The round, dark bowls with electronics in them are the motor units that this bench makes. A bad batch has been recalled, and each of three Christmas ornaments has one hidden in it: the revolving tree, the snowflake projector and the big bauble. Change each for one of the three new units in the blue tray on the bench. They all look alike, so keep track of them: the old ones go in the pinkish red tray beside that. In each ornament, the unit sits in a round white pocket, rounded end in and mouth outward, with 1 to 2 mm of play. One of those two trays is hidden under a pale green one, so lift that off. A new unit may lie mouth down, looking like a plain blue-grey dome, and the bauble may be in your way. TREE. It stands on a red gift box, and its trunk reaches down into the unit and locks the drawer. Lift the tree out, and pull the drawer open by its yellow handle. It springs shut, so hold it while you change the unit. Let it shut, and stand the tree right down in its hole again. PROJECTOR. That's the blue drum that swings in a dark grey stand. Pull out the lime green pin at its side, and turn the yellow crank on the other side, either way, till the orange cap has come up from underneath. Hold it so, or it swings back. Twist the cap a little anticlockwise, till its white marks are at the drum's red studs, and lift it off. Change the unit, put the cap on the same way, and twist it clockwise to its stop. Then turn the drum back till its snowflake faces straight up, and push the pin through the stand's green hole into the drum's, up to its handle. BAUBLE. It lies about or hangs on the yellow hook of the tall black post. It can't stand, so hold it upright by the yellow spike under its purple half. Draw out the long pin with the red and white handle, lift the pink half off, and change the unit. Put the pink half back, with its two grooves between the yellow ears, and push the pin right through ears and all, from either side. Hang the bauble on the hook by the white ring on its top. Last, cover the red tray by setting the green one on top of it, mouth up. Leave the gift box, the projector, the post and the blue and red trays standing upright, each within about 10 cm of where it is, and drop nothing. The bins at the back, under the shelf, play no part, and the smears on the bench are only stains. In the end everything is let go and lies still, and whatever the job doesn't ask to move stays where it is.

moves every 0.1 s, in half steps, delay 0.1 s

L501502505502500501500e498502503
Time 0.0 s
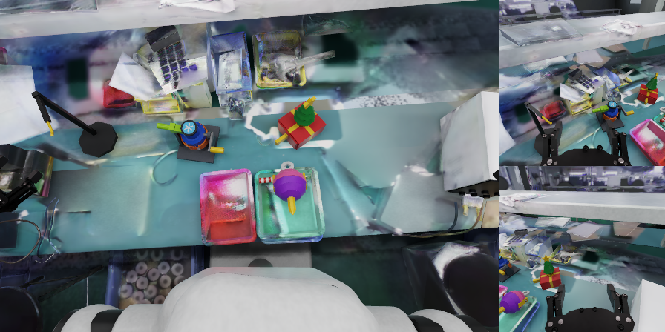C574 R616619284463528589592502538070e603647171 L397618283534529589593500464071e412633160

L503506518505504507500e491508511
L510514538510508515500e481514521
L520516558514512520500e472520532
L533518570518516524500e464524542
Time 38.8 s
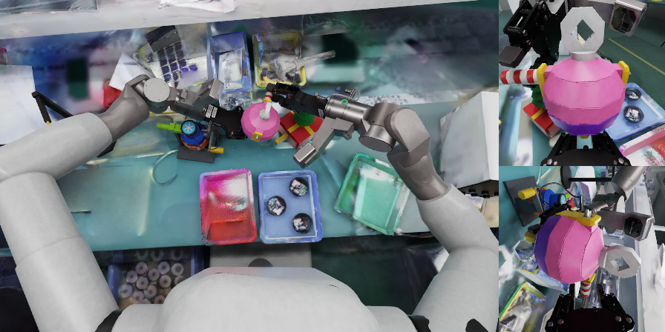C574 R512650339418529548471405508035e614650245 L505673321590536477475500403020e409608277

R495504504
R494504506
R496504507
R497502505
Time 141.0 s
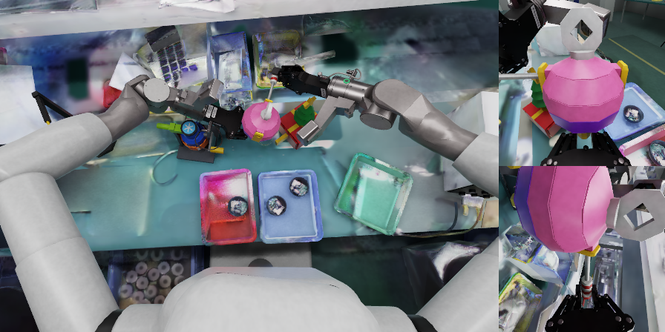C574 R515651352417527549473404507016e620608263 L505673321590536477475500403020e409608277

R497500494
R498500492
R498500492
R498500492
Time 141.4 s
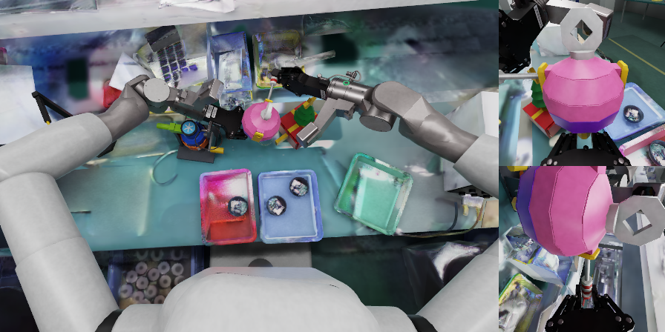C574 R514651351417527549473404507016e621608263 L505673321590536477475500403020e409608277

R497500494
R497500494
R498500492
R498500492
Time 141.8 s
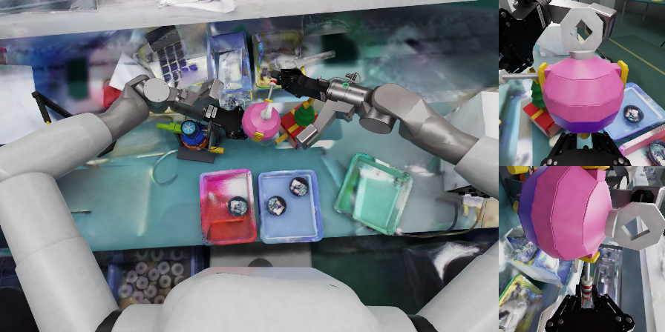C574 R514651350417527549473404507016e621608262 L505673321590536477475500403020e409608277

R497500494
R499500495
R498500492
R498500492
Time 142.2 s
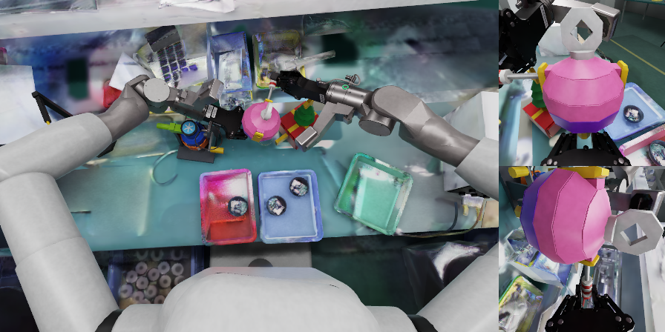C574 R514651349417527549473404507016e621608262 L505673321590536477475500403020e409608277

R498500492
R498500492
R497500494
R497500494
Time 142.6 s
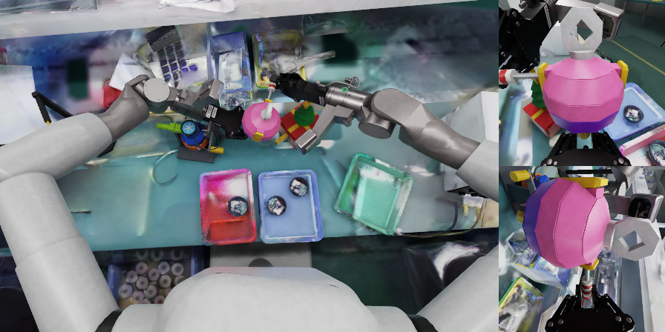C574 R513651347417527549473404507016e622608261 L505673321590536477475500403020e409608277

R498500492
R498500492
R497500494
R497500494
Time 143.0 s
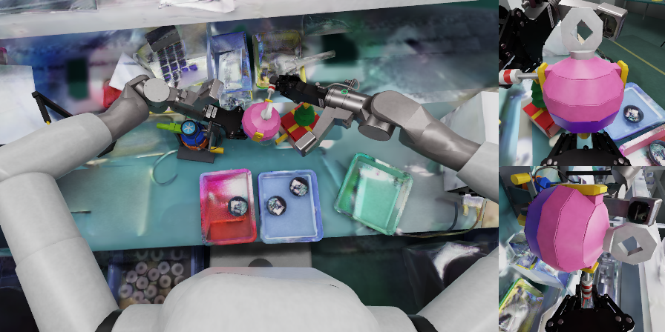C574 R513651346417527549473404507016e622608260 L505673321590536477475500403020e409608277

R498500492
R498502492
R498502492
R498500492
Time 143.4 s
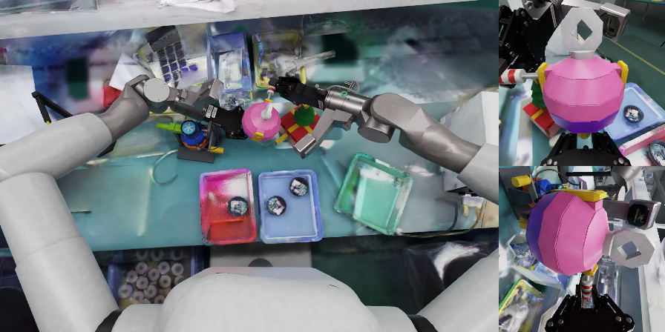C574 R513651345417527549473404507016e623608260 L505673321590536477475500403020e409608277

R498500492
R498500492
R497500494
R499500495
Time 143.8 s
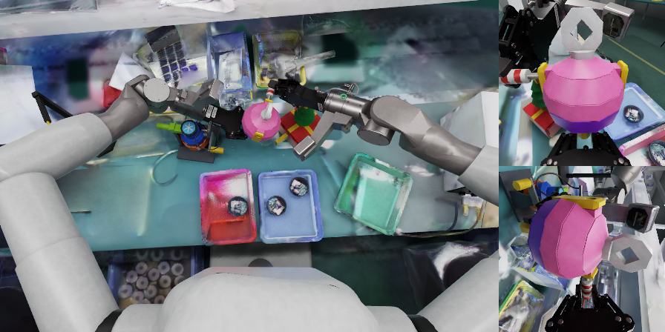C574 R512651343417527549473404507016e623608259 L505673321590536477475500403020e409608277

R497502494
R498502492
R496500491
R496502491
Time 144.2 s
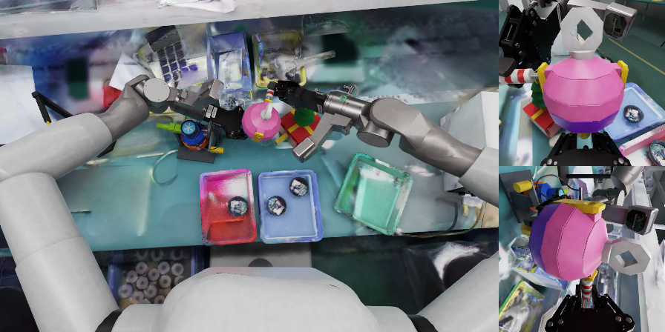C574 R512651342417527549473404507016e624608259 L505673321590536477475500403020e409608277

R498502492
R496502491
R496502491
R496502491
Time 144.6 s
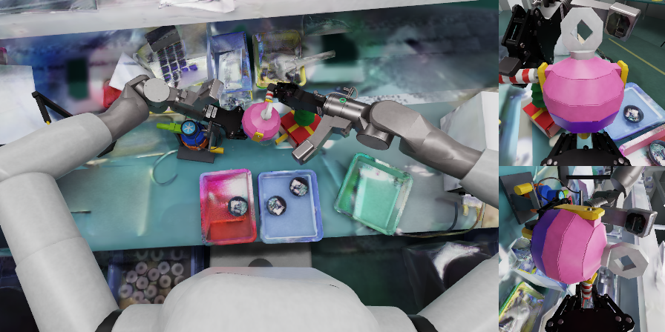C574 R512651341417527549473404507016e624608258 L505673321590536477475500403020e409608277

R496502491
R498502492
R499502495
hold
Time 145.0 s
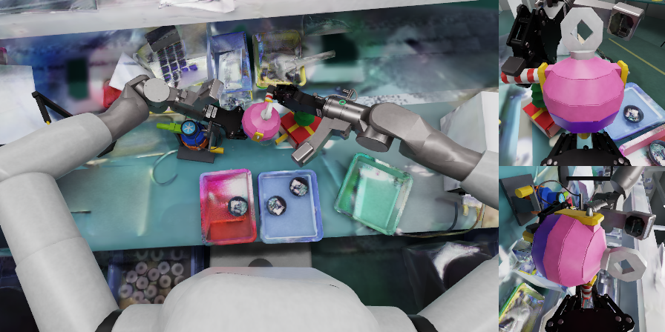C574 R511651340417527549473404507016e624608258 L505673321590536477475500403020e409608277

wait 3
R499502497498500499521
R499500497498500499521
R498498499500500500518
R501498503502502501505
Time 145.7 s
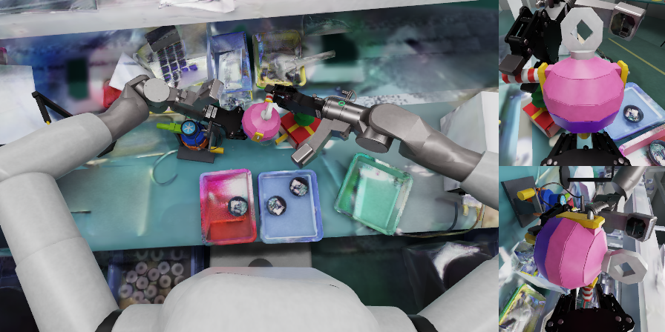C574 R511652339417528548472404507033e624608258 L505673321590536477475500403020e409608277

hold
hold
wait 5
L495506493504486500490
L487512486508474502490
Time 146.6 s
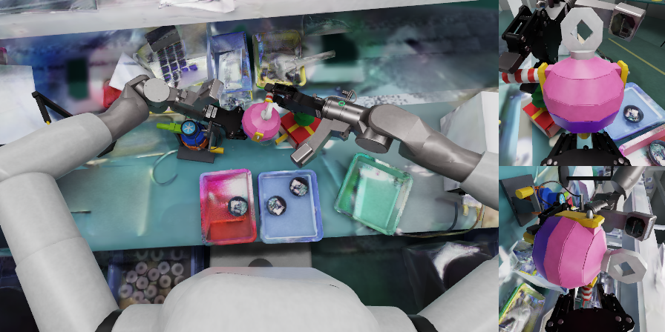C574 R511651339417527549473404507036e624608258 L505673321590536477475500403020e409608277

L483510478503480502490
L483508478504484500490
L481510482506482501490
L475512479504480500490e452508451
